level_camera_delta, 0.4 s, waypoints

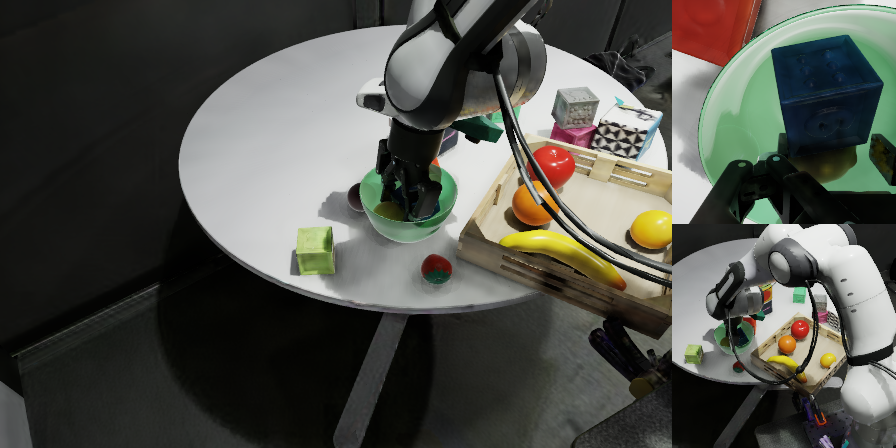R 60 512 524, -18 98 -9, 39 -2 -92, 67. Camera 561, -5 71 70, 100 8 0

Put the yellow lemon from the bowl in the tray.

R498512504503501501500
